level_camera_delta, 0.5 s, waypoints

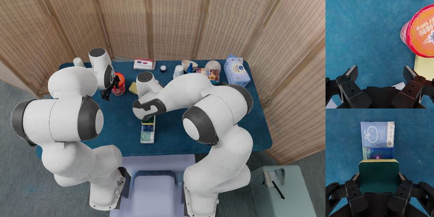R -69 1037 541, 0 100 0, 100 0 -3, 64. L -272 970 621, 0 100 -1, 42 0 91, 85. Camera 1141, 1 88 48, 100 -1 0

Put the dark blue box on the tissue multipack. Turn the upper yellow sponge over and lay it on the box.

R502499498500500500481 L500500500500500500499
